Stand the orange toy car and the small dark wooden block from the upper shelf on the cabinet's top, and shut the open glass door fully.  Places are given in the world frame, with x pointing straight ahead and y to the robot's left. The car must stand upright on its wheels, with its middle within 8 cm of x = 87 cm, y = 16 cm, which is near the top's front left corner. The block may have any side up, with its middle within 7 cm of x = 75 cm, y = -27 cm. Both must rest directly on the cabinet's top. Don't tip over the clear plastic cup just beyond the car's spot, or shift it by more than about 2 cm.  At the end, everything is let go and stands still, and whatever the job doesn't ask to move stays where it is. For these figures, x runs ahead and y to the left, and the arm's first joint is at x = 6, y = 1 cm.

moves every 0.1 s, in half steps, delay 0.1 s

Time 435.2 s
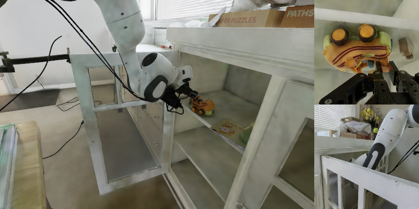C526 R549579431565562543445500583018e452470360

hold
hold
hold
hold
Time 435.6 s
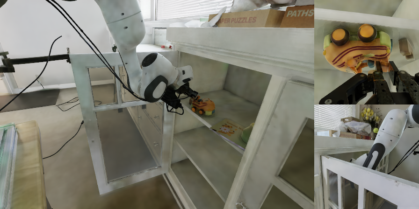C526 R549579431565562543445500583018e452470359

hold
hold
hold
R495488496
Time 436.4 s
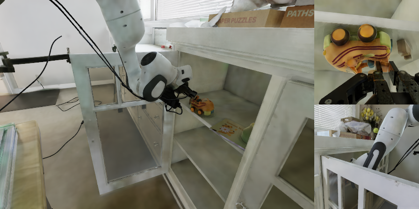C526 R547578431564563543445499584017e452468359

R503460501
R503470501
R505476502
R506478503
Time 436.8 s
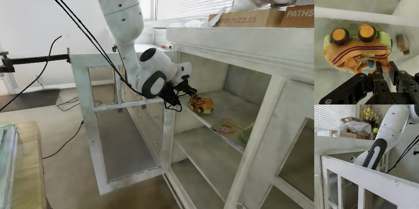C526 R547575430564564543445498584017e451465358

R507478505
R507480505
R506486503
R504492500
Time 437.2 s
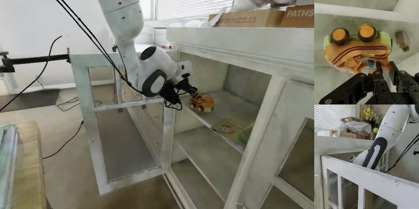C526 R547573431564563544445498584017e451464358

hold
hold
hold
hold
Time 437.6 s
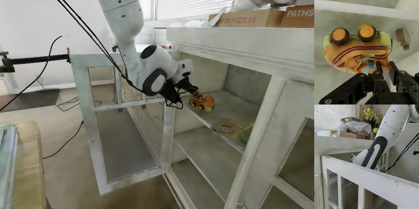C526 R548573430564563543445499583017e451463358

hold
hold
hold
hold
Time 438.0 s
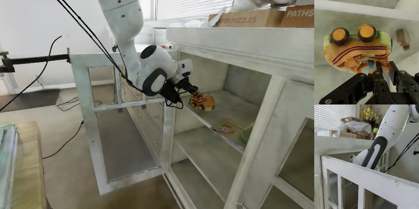C526 R547573430564563543444500583017e451462357

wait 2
R486496492498496501490
R472488481496494505490
R442472461493486508490
R418456445491482512490
R390438423488476516490
R369424410487472518490
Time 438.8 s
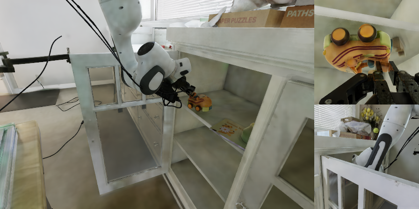C526 R541571426560567544439502580017e450455354

R357404409487470518490
R355390413485470519490
R366368430488474516490
R378350448491478512490
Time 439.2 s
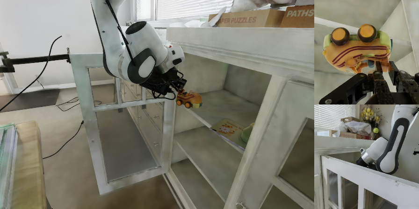C526 R521559414546575547428501569017e445434339

R402332474495486507490
R420322491497492504490
R445328507
R462338518504500500490
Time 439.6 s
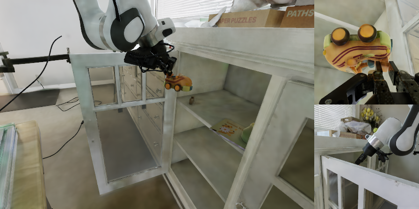C526 R510540412541578547423501564017e434419325

R475364521506504499490
R484388520506504499490
R491400521506506499490
R491402525506506499490
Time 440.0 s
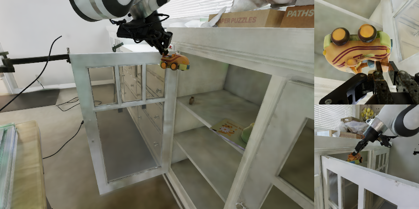C526 R506519414541577548423501564017e421411314

R489378538507506496490
R489352547509506495490
R490328553509506495490
R491314555509508495490
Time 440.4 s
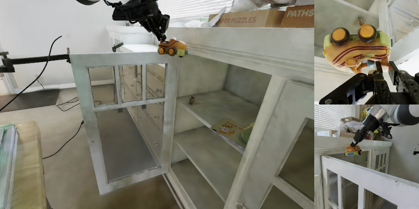C526 R503503419543576549424501565017e414408309

R500318566511508494490
R508328578512508493490
R538366600514508492490
R567400618514508492490
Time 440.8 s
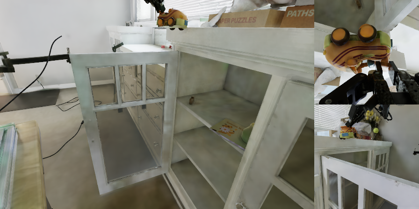C526 R502479427547572551425501567017e409407306

R598444633513508491490
R621476646514506492490
R624496644514506492490
R620500637515506494490
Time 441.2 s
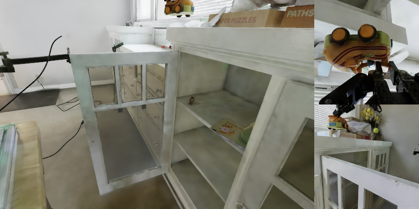C526 R513473441551568552427503568017e417410313

R597510616515504494490
R578518594515504494490
R553528569513502495490
R533534553512502498490
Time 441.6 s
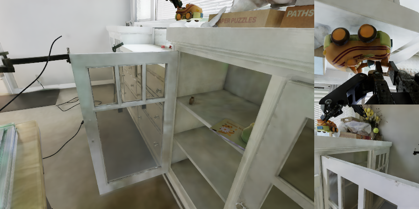C526 R523478451553566553428502569017e428415323

R521528539511500499490
R517520532511500499490
R514506526510502497490
R512506523508502498490
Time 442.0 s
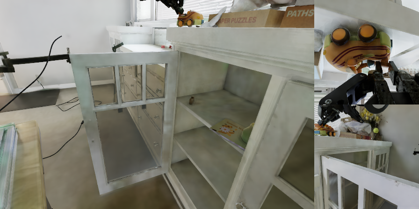C526 R525483454554565554428502569017e431418326

R511506524507502501490
R511506524507500501490
R511506524507500501490
R511506524507500501490
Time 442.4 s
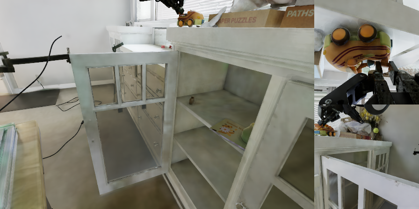C526 R525483454554564554428502570017e431418327

R506506524505500502514
R502506520503500501513
R498506513501500502513
R498502508501500502505
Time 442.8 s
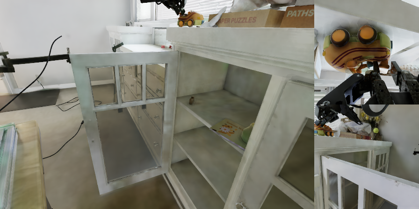C526 R526483457554563556428500569031e432419329

hold
hold
hold
hold
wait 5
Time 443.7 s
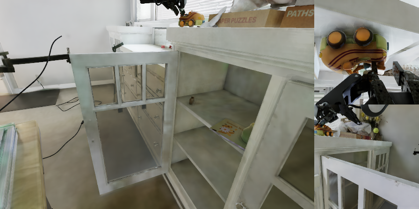C526 R525484458554563556428500569031e433419329

hold
hold
hold
hold
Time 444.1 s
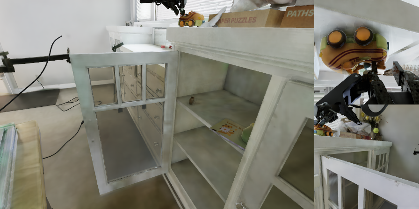C526 R526483458554563556428499570031e433419329

hold
R490482490
R480466479
R467448461
R456436444
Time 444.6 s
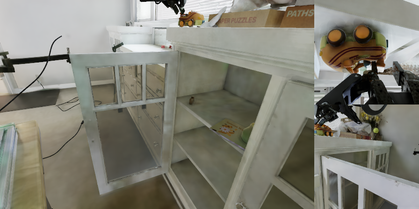C526 R525481458553563556429498570031e432419328

R454464425490500503500
R458498411484500509500
R467550397478502514500
R474586389476500518500
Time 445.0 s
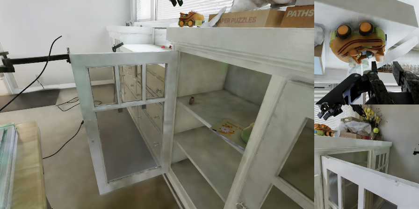C526 R521476451552566554430498571031e427415322

R482618387477500517500
R484632388479498516500
R487644398486494508500
R491646409493492504500
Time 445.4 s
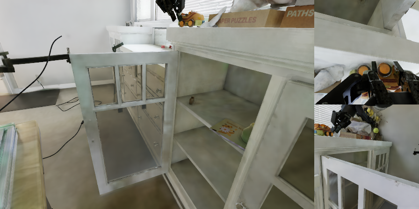C526 R520494437545577545431499572031e426413319

R495648421499490498505
R501652427503490496505
R506654431503488494506
R506654435503488494500
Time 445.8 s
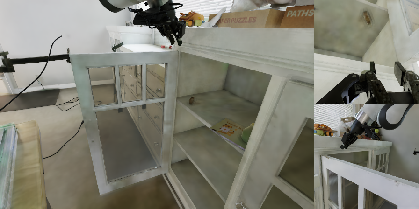C526 R520520423542579544429498570036e432416321

R512656450505484493500
R516656466507482492500
R532652496509478488500
R546652518511476487500
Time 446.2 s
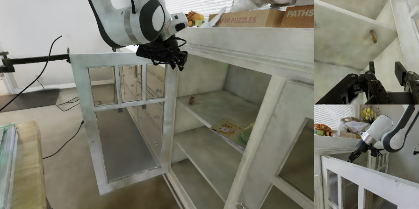C526 R522544416540578549425498566038e444426328

R567640552515472485500
R583630578518470483500
R587610594520468482500
R587596601521470484500
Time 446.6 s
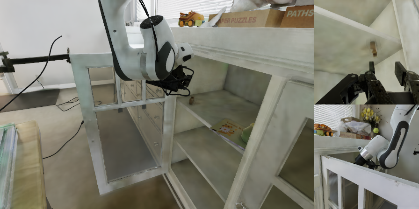C526 R530565422537573557417498556038e459444334

R578578592521474484500
R570562583519476485500
R554548566516480487500
R542536552512484489500
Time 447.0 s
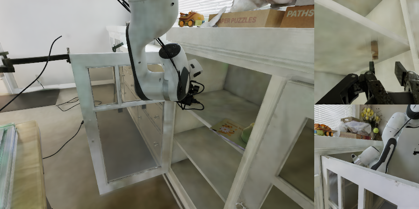C526 R540575434534567567412498547038e471464333

R528522535507490492500
R515512524505492493500
R504506516502494495500
R497504511500494496500
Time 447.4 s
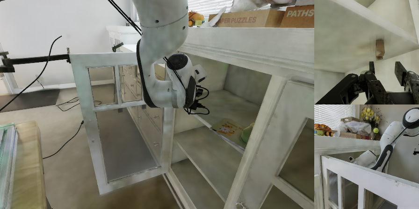C526 R544578437534563570411498545038e475473331

R492502507498494496500
R490504503497494495500
R491504500498494496500
R494504501e503502494
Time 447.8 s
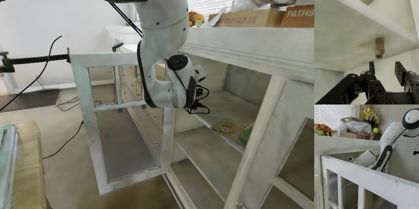C526 R544578438533563570410499544038e475474331

R496502500
hold
hold
hold
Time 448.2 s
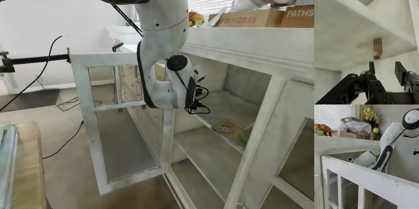C526 R543578438533563570409500542038e476475331

hold
hold
hold
hold
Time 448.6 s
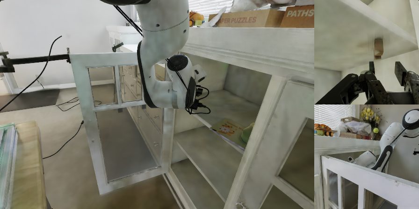C526 R544578438533563570409500542038e476475330

hold
R496500497
hold
hold
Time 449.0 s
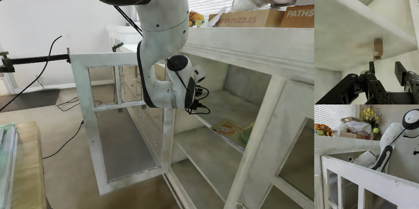C526 R543578438533563570410500543038e476475330

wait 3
R507506510
R516516521
R523528533
R530536543
R533542548
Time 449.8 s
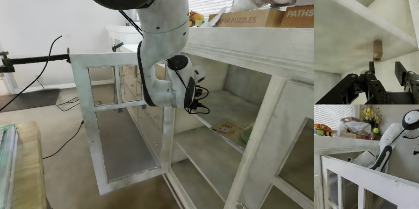C526 R544580441532565569410499543038e476478330

R536546549
R537544543504500495500
R536540537504502495500
R535534531504502495500
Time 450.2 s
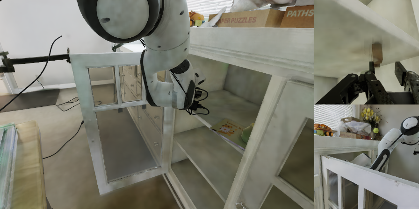C526 R546585446531565569409498542038e477486330

R533530527504502495500
R528522519
R525518509
R522514502
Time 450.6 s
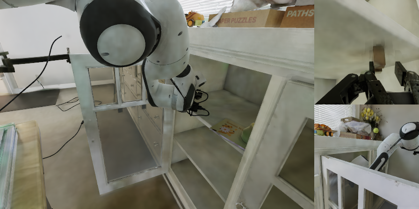C526 R548588450531564570409498542038e477494330

R519512501
R516510500500500496462
R513508500498502496462
R509506500499502498466
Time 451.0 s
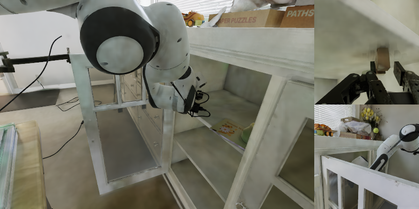C526 R549589450532563570409499542029e477496330

R503502501500502500475
R499500503500500500484
R497500504500500500484
R496500502501502502484
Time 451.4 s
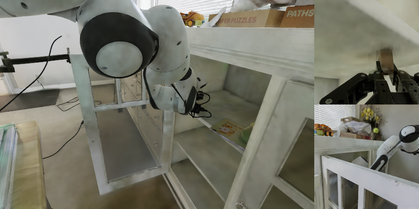C526 R550589450533563570409501542016e477498330

hold
hold
hold
hold
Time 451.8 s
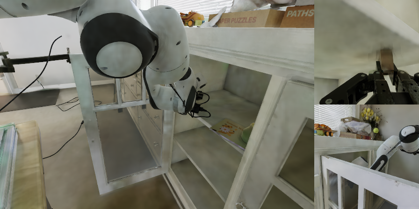C526 R550589451533563570410499543016e476498330

hold
hold
hold
hold
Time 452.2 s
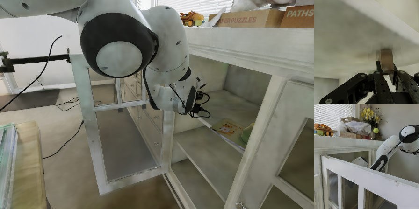C526 R550589451533562571410499543016e476498331

hold
hold
R499488494
R496476493
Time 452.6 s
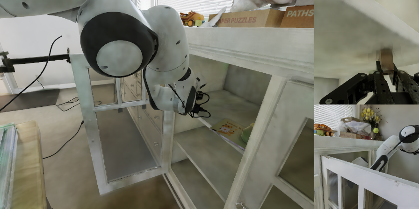C526 R550589450534562570410500543016e476497331

R493464492
R492452493
R490458499
R488468500
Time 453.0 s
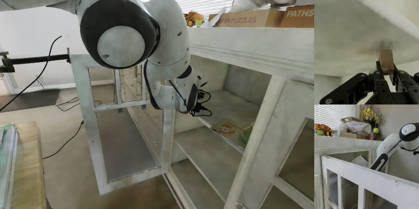C526 R551586449534563570410500544016e477494331

R488480502
R486488503
R487490505
R488490507
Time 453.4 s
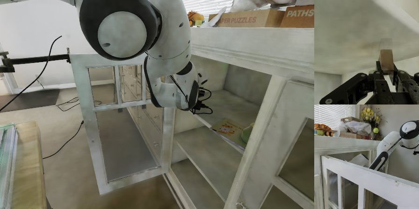C526 R551584448534563570410500544016e477491330

R491490505
R495490503
R497494504
R499496503
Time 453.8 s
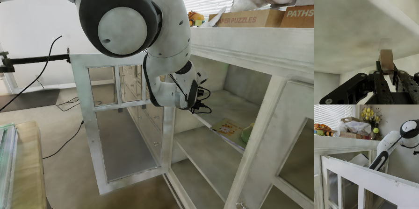C526 R550583449533563570410499543016e477490330

hold
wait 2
R491492487498504501490
R481482474496508502490
R464466451493516504490
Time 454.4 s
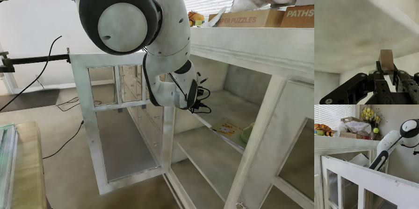C526 R549583448534562570410499545016e475485333

R450448434489522506490
R434430413486528508490
R420418395485532510490
R404410377484536513490
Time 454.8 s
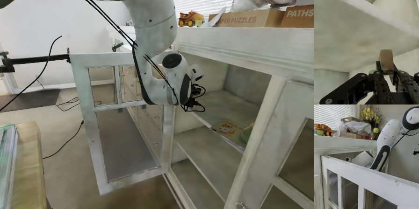C526 R544575439542565564417499556016e466468342

R390410364484538516490
R387404359484538516490
R385398360485534515490
R402386367489528513490
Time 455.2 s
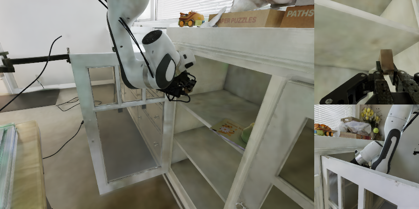C526 R536563423551569551429500570016e452446345

R418378374489524513490
R441372384490516510490
R460364397490510507490
R476362410492502507490
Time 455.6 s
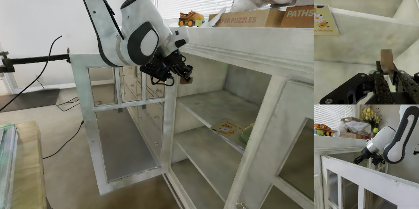C526 R530544403556572541442499581016e437426336

R487364423493498504490
R493376440494494501490
R495390453496492500490
R490416473496490500490
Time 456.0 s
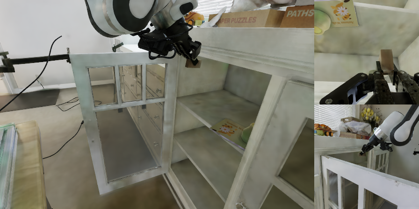C526 R532522387557573538447498585016e426413317

R491436487495490498490
R492452498493488499490
R497462504492488498490
R503458501492490498490
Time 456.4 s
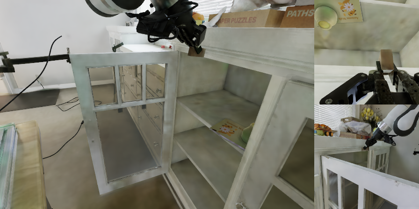C526 R531515383556573539447496585016e421410308

R507450496494490497490
R513422482493492495490
R519398469493492495490
R531368451494494494490
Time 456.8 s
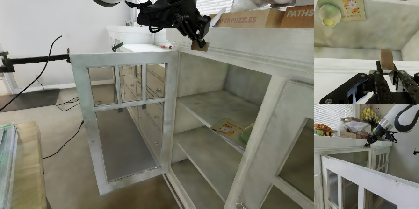C526 R533509379557573538447496585016e418408302

R541350441494496494490
R568358436494498489490
R594374430493502488490
R628416437495510487490
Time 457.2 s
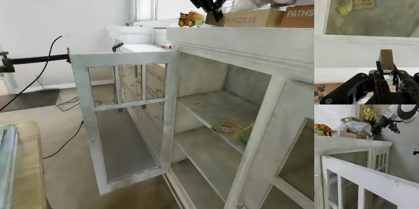C526 R541488365560571537451495587016e412407292

R655452450494514485490
R669480467492516486490
R680492484491516484490
R674494497490514482490
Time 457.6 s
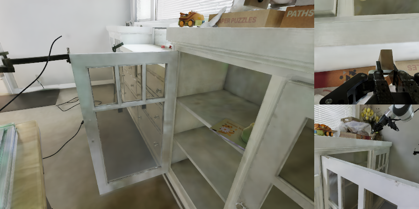C526 R557484353565568533461493592016e415408293

R663490507488512482490
R635502518486508483490
R609516520487504484490
R578532526488498486490e571536564
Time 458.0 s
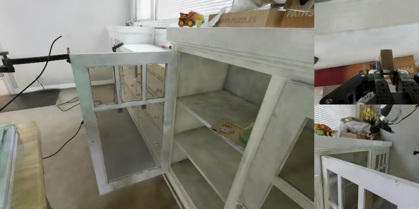C526 R577486347572565525472494596016e427411308

R556542531487494489490
R541538533489492492490
R532530533492490493490
R528512535492490493490
